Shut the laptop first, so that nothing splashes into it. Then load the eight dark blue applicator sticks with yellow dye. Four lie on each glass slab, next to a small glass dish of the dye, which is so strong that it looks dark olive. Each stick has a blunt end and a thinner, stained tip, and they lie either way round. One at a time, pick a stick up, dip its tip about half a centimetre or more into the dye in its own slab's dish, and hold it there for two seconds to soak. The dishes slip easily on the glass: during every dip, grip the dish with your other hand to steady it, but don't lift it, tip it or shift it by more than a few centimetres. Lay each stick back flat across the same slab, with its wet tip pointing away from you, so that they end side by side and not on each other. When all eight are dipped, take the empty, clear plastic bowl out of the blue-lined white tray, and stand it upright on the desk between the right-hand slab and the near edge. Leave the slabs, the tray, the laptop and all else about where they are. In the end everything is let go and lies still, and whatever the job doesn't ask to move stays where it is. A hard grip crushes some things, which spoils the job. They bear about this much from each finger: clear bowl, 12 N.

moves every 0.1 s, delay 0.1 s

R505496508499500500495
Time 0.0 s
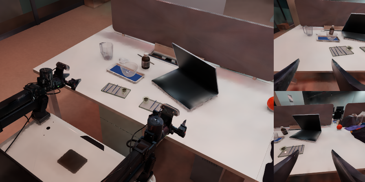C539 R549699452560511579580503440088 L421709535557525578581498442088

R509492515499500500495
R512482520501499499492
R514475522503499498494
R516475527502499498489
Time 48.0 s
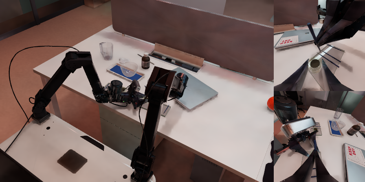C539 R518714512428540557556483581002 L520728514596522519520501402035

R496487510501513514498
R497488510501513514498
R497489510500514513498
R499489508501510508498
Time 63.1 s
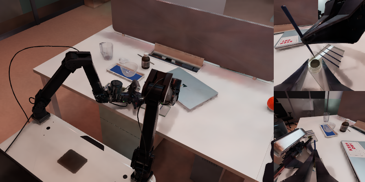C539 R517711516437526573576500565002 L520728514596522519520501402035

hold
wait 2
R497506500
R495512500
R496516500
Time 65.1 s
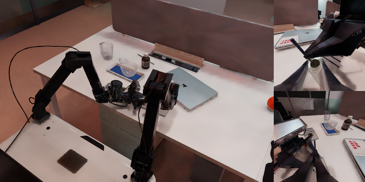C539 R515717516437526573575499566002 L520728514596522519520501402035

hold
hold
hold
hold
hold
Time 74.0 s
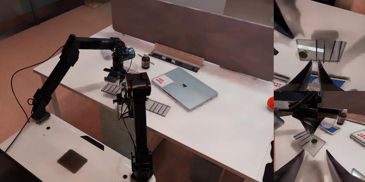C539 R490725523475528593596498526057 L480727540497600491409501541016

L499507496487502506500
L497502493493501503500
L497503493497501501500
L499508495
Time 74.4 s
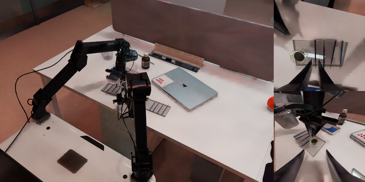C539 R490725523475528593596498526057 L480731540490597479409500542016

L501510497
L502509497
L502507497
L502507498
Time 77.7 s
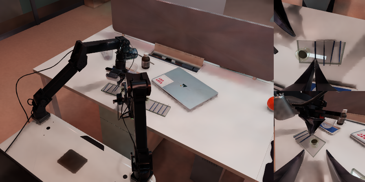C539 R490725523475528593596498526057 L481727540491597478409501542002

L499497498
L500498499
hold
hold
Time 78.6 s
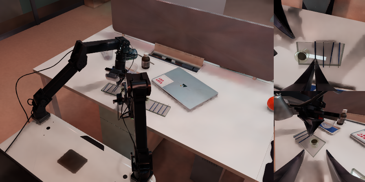C539 R490725523475528593596498526057 L479729539489597476410500543003

L502513503502501498498
L503505503
L502502502
L502501502502500499514
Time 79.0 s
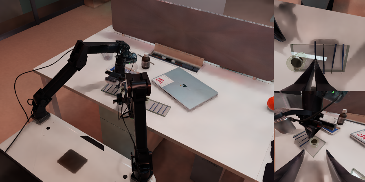C539 R490725523475528593596498526057 L479733539489597476410501544003

L502501503502500499512
L501501503502500500508
L499501503
L499501503
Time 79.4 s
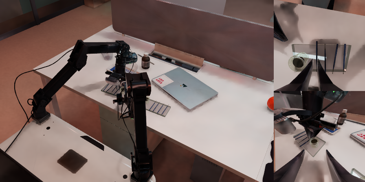C539 R490725523475528593596498526057 L480733538490597477410502545013

L499501503
L499488502
L499476501503501499500
L498480495506500497500
L497490491509500495500
L502498493508500494500
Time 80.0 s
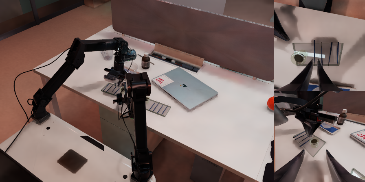C539 R490725523475528593596498526057 L478728539491598484411499545013

L503501496508500493500
L501501496509499493500
L502500496510499493500
L504499496508500494500
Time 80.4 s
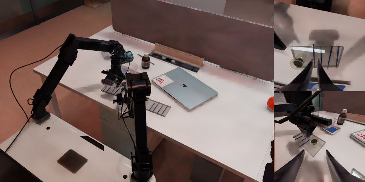C539 R490725523475528593596498526057 L477729537497600496411499545013

L504499498504500496500
L503498499
L502497499
L501497499
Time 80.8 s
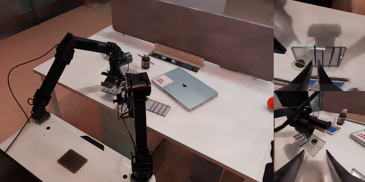C539 R490725523475528593596498526057 L477730536500600502411499545013

L501497499
L501497498
L501498498
L501499498
hold
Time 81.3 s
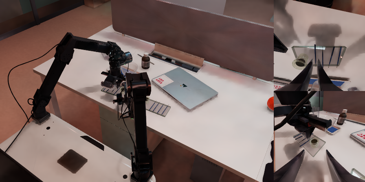C539 R490725523475528593596498526057 L478729536501600502411500545013

hold
hold
hold
L500501499493500504500
L499502498486501507500
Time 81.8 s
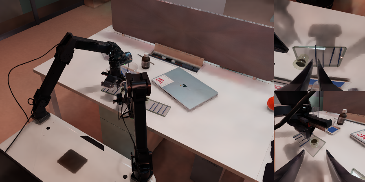C539 R490725523475528593596498526057 L478729536501600500411501545013

L496505495482501509500
L492506494482501511500
L495503494488501507500
L496502494494501504500
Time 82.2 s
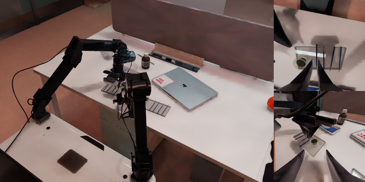C539 R490725523475528593596498526057 L478729536492598481410501544013

L498506497
L499511499
L499515499
L500516499
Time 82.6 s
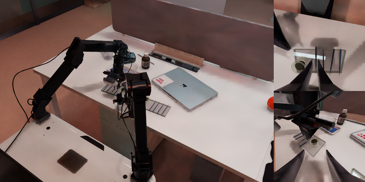C539 R490725523475528593596498526057 L477731535490597479410500544013

L500512500
L500507500
L500505500499501500487
L500505500500501500487
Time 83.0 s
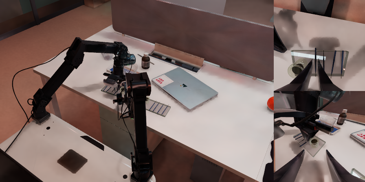C539 R490725523475528593596498526057 L478733535490597478410501544008

L499505500
L499505500
L499505500
L499505500
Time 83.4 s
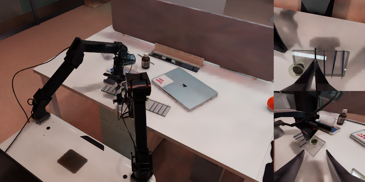C539 R490725523475528593596498526057 L478733535491597478410501545002

L499505500
L499505500
L499496500
L499488500
L499480500
L499475500
L498483499
L497492498
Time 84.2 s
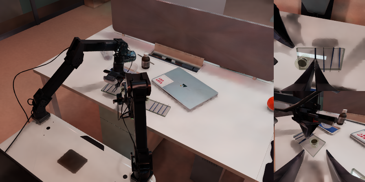C539 R490725523475528593596498526057 L478727535490597479411501545002

L498496499
L499496499
L499496499
L499496499
L499496500
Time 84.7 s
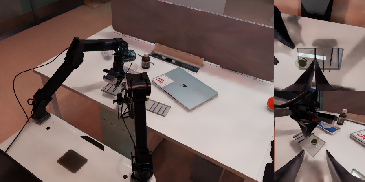C539 R490725523475528593596498526057 L478727535489597478411500545003

L500497500
L500497500
L500498501
L500499500
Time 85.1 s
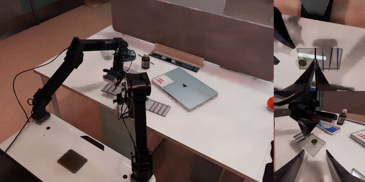C539 R490725523475528593596498526057 L477726535489597478411500545003

hold
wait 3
L501509502
L502518504
L502521504
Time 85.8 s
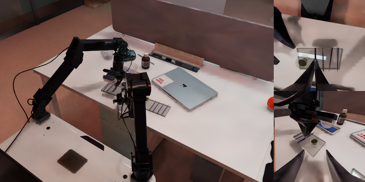C539 R490725523475528593596498526057 L478727535490597479411501545003

L501521502
L500514501
L500507501
L500505501499499501514
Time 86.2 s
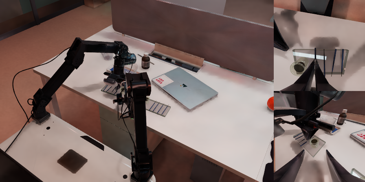C539 R490725523475528593596498526057 L478732535490597479411501545003

L499504501499499501512
L499504500499499501508
L499503500
L499503500
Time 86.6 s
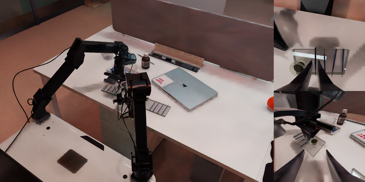C539 R490725523475528593596498526057 L478733535490597479411501545014

hold
L500489500
L500478500
L500482499507500496500
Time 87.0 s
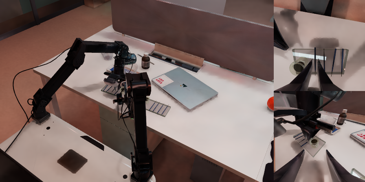C539 R490725523475528593596498526057 L478731536489597478411500545014

L499492498513500493500
L503499502518500490500
L507502505520500489500
L507502506514500492500
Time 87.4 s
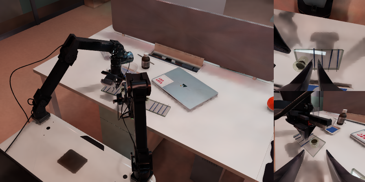C539 R490725523475528593596498526057 L476729534496600492411500546014

L507499506507499495500
L504497504502499498500
L501497502
L501497502
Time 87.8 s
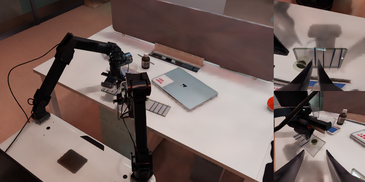C539 R490725523475528593596498526057 L478730535500600500411500546014

L501497502
L501497502
L501498502
L502498501
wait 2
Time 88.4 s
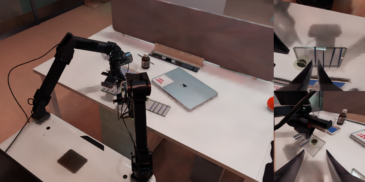C539 R490725523475528593596498526057 L478729535501600501411500545014

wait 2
L497501493493501503500
L494502486486501507500
L491505480481501510500
L488507478480501511500
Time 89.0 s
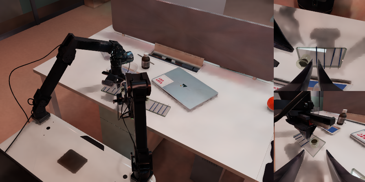C539 R490725523475528593596498526057 L478728534497600492411501545014

L491504485487501507500
L495503491493501503500
L498506495497501501500
L499512495
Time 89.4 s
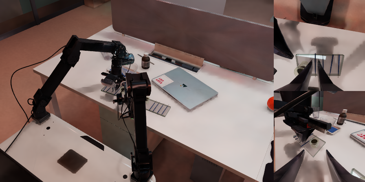C539 R490725523475528593596498526057 L476729530490597480411500545014

L499515496
L500516496
L500511496
L499507496
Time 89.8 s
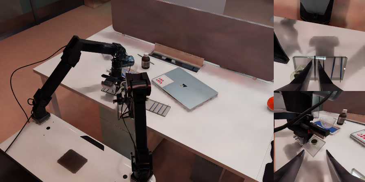C539 R490725523475528593596498526057 L475733530490597480411500545014

L499505496498500500486
L499505496498501501486
L499505497
L499505497
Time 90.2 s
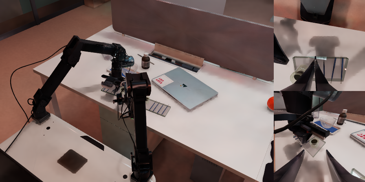C539 R490725523475528593596498526057 L476733530490597480411501545002

L499505497
L499504497
L499504497
L499504497
L499496497
L499487497
L499480497
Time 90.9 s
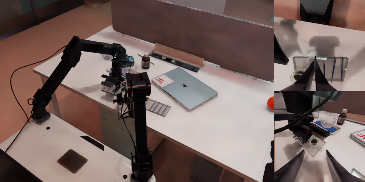C539 R490725523475528593596498526057 L475733530489597479411500546002

L500474499
L499481499
L499489499
L499493500
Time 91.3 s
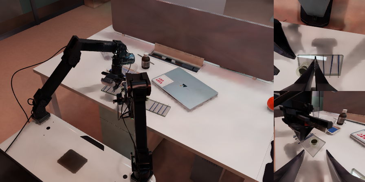C539 R490725523475528593596498526057 L475728529488597478411499546002

L500493500
L500493500
L500493500
L500494500
L501496500
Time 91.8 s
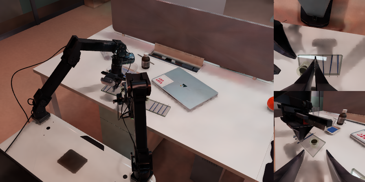C539 R490725523475528593596498526057 L475727529488597478411500546002

L501498501
hold
hold
hold
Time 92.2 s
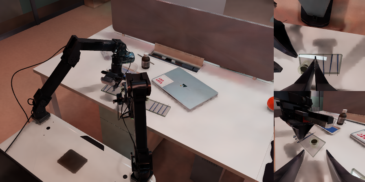C539 R490725523475528593596498526057 L475726529489597478411500546002

L499509501500499500498
L498518502
L499521502
L501518502
L501512501
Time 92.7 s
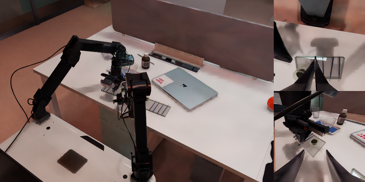C539 R490725523475528593596498526057 L475731529489597478411500545002

L500507501
L500504500500499500514
L500504500500499500512
L500503500500500500508
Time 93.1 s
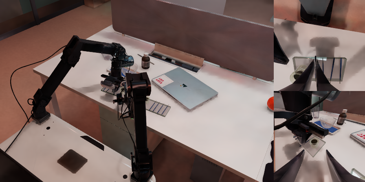C539 R490725523475528593596498526057 L475732530490597478411501545009

L500503500
L500502500
hold
L500492500
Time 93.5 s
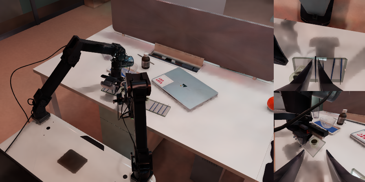C539 R490725523475528593596498526057 L475733530490597478411501545013

L500482500
L502484505505500498500
L503490508509500496500
L505494511512500495500
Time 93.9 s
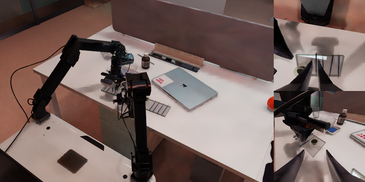C539 R490725523475528593596498526057 L475729531491598481411501545013

L504496509509500496500
L504499508508500496500
L504501508509500496500
L505501509510500496500
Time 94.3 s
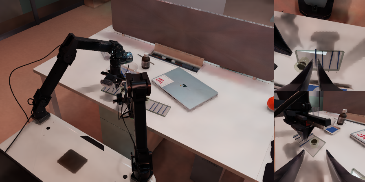C539 R490725523475528593596498526057 L476728533496600491411501545013

L506500509510500495500
L504499508507500496500
L503498506504500498500
L502498503
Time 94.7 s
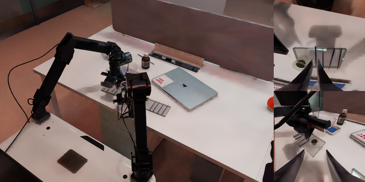C539 R490725523475528593596498526057 L477729535501600499411501545013

L501498502
L501498503
L501498503
L501498502
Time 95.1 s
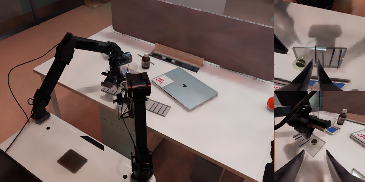C539 R490725523475528593596498526057 L477729536501600500411501545013

hold
hold
hold
L500500499494500503500
L499501497486501507500
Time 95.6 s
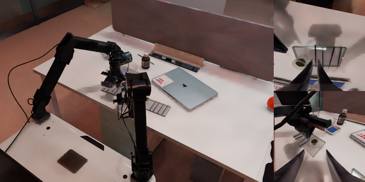C539 R490725523475528593596498526057 L478729536501600500411500545013

L496505493481501510500
L492507492480501511500
L493504492487501507500
L494502493493501504500
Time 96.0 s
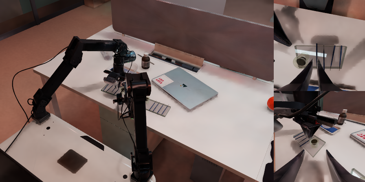C539 R490725523475528593596498526057 L478729536492598483411500545013

L498506495497501502500
L499512496
L499516496
L499516497
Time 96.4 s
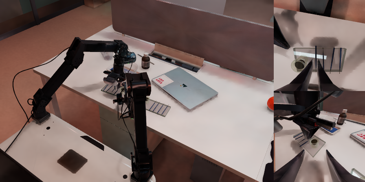C539 R490725523475528593596498526057 L478731536490597480411500545013

L499511497
L499506497
L499505497498500500487
L499505497498500500487
